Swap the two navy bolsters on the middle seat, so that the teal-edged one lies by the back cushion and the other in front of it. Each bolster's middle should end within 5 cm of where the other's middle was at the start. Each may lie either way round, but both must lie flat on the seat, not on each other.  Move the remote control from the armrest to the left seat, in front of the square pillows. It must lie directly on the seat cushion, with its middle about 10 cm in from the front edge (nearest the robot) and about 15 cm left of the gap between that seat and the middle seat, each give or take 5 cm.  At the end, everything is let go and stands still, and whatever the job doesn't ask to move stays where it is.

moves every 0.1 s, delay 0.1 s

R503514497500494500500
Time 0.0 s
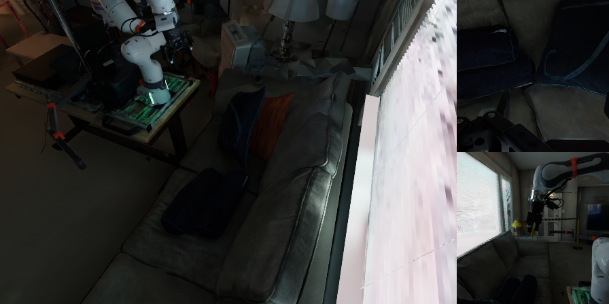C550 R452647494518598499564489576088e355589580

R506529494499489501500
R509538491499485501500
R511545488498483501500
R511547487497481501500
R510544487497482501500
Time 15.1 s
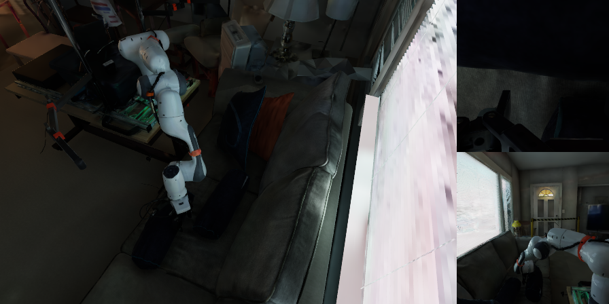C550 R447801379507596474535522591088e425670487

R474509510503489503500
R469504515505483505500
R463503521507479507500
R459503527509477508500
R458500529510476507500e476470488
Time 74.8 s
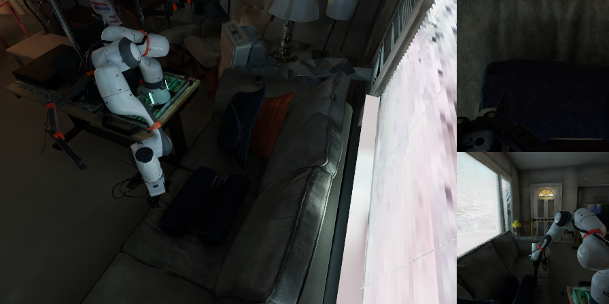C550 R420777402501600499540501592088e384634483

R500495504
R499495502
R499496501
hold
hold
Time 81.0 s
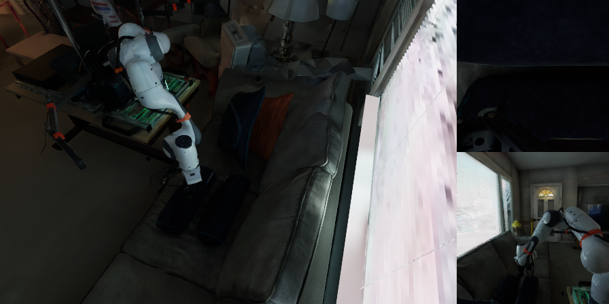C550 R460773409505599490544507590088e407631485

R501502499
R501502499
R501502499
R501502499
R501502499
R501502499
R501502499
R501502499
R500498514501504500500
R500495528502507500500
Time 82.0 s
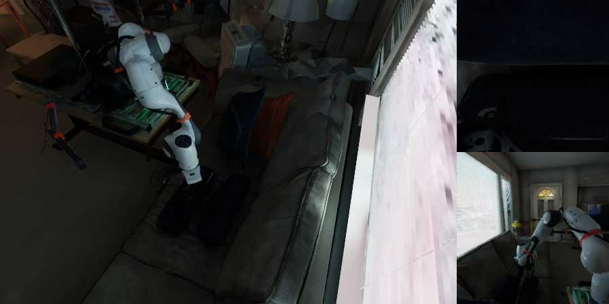C550 R460773409505599490544507590088e408630486

R499491542502510501500
R498488538502509502500
R497483541502509503500
R496479544502510503500
R495478549502512503500
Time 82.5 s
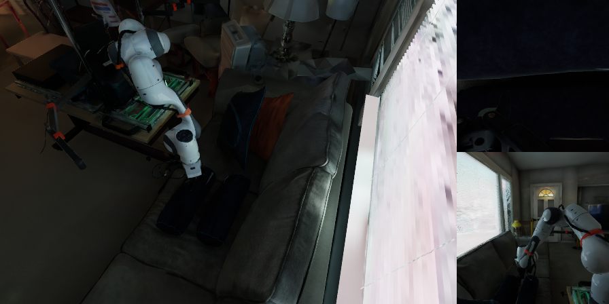C550 R461773421506600493551503586088e409626488

R494481540502510503500
R494481542502510503500
R494480543502511503500
R495480548502512503500
R495482539501510502500
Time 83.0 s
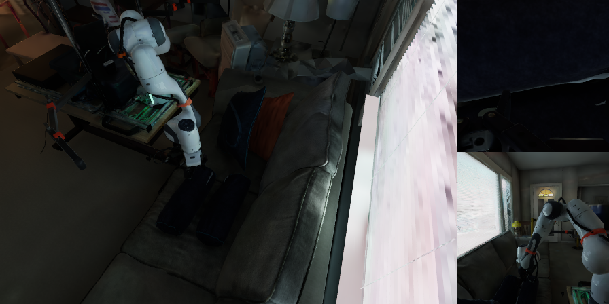C550 R460770435503600496560501580088e411617493

R496481541501510502500
R495481543502510502500
R495480548502512503500
R496482538501509503500
R497481540501510503500
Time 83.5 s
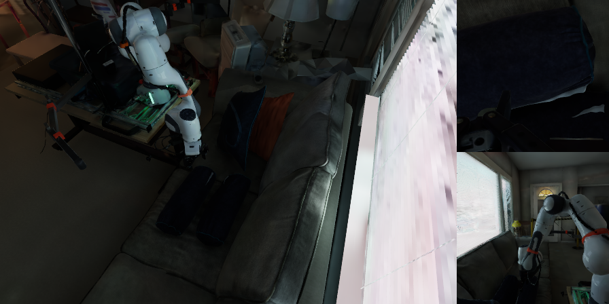C550 R459766450502600499568499573088e412609499

R497480541501510502500
R496480546502512502500
R496482537501510502500
R497482539501510502500
R498481541502510502500
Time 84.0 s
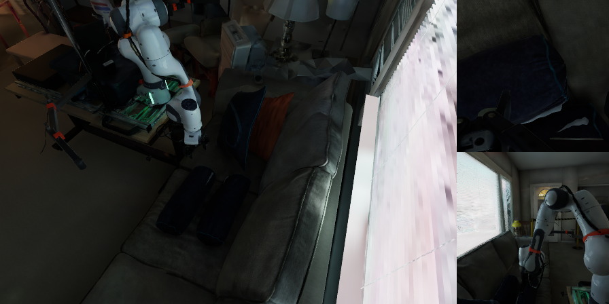C550 R459763465501600503576498565088e414603506

R498481547502511502500
R499482538501509502500e503479528
R500481540501510502500
R501481542501510502500
R502480546502511502500
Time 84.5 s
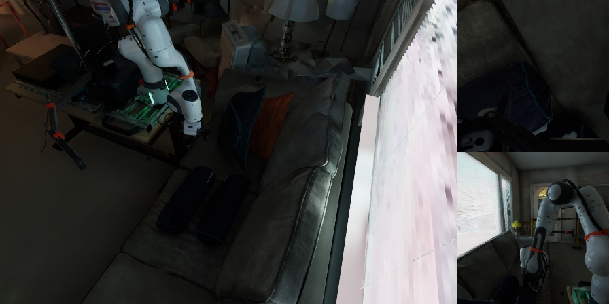C550 R458759479499600506582497556088e414597513

R502482537501509502500
R503482538501510502500
R504481540501510502500
R506481546502511502500
R505483537501509501500
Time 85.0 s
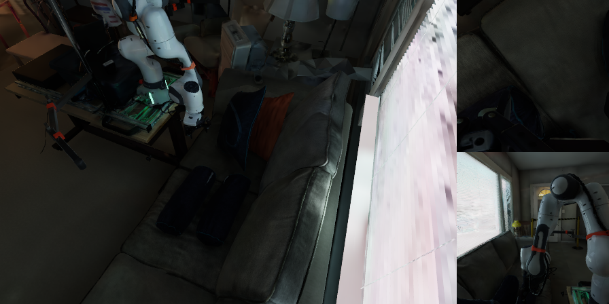C550 R458756493499600510588496547088e415592520

R506482538501509502500
R507482539500509502500
R509481544500509502500
R507483536500507502500
R509483537500507502500
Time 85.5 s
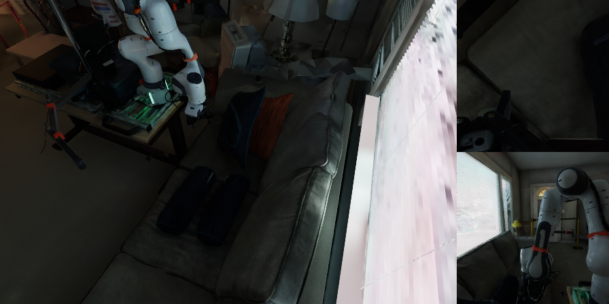C550 R461752508499599513593496538088e414588528

R510482537500507502500
R512482542500508502500
R510484534499506502500
R510484535499506502500
R512483537499507503500
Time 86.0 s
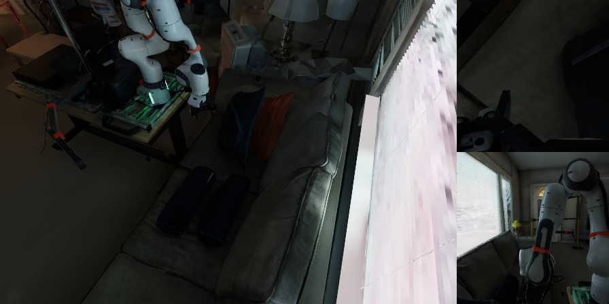C550 R465748521500599514595495530088e414585536

R515483542500508503500
R512485534500506503500
R513484535500506503500
R513484537500507503500
R516483542501507503500
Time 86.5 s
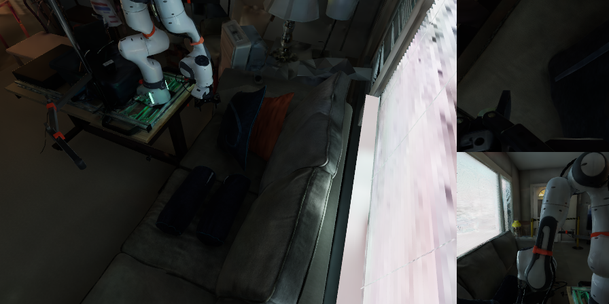C550 R470745534501599515597495523088e414583544

R513485535501505503500
R514485537500506503500
R515484538501507503500
R518483544501507503500
R516485537501506503500
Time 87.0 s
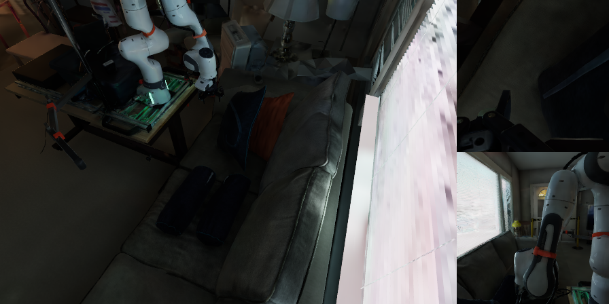C550 R475741547502599516599496516088e414581551

R518484538501506503500
R520483541502507503500
R522482546502507503500
R519484539502506503500
R520484540502506503500
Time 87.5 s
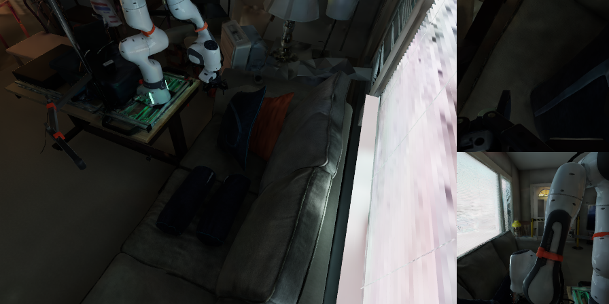C550 R481738560502599517600496508088e413581557

R522484541502507503500
R525484546502508503500
R520486539502506503500
R522487540502505503500
R524488541502506503500
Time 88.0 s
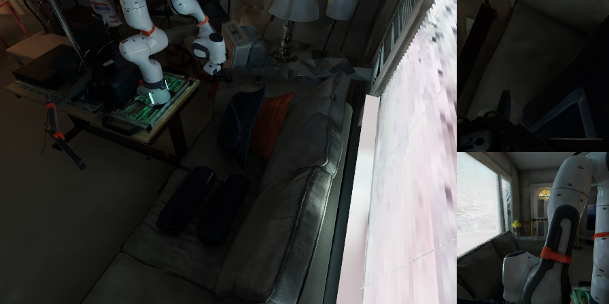C550 R487734572504598518600496500088e413581560

R528487545503507504500
R523490539503505504500
R525490540503504504500
R528491540503504504500
R532490543503504504500
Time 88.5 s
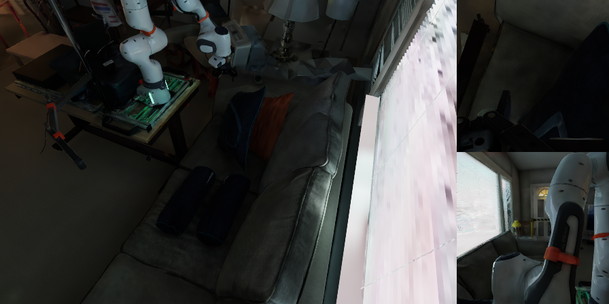C550 R495730583505598518600496494088e416581560

R526493535503503504500e521507495
R529493534502502504500e523509495
R531493534501501504500
R536492537501501504500
R529494531501501504500
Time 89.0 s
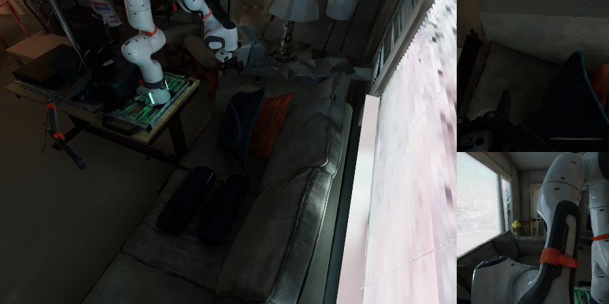C550 R505728595505598520600496492088e422584558

R531496529501501504500
R534496529500501504500
R539496531499501504500
R532497527499501504500
R534497526500501504500
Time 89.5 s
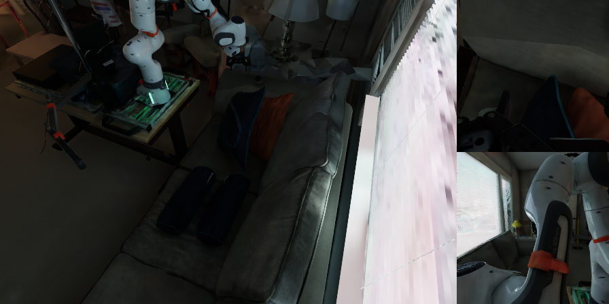C550 R516725605505598521600497491088e430587558

R537497526499501504500
R542497527499501504500
R535498522499501503500
R536499523499501503500
R538499523498501503500
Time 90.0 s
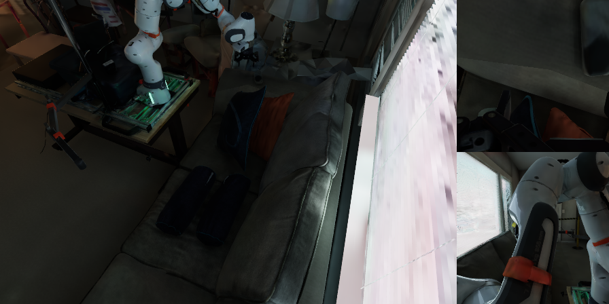C550 R528724614505597522600497491088e438593558

R541498524498501503500
R535498521498501503500
R532499519498501503500
R528500516497501503500
R526500514497501503500
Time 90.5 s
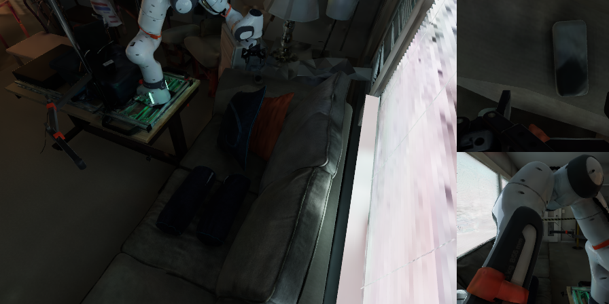C550 R539722621505597523600497492088e446598560

R523500512497501503500
R520500510497501503500
R517500508497502503500
R514500506497502503500
R513500505497502503500
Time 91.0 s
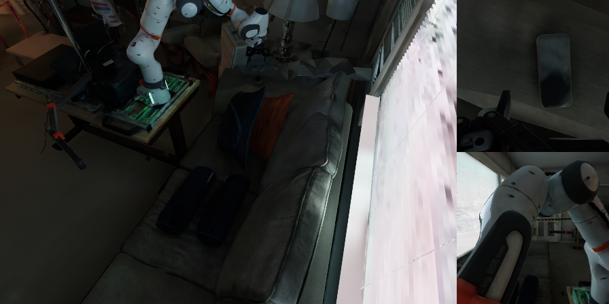C550 R546722625504597523600498492088e450603562

R512500505497501502500
R512500505497501502500e508510510
R509500503496501502500
R506500502496501503500
R503500502497502503500
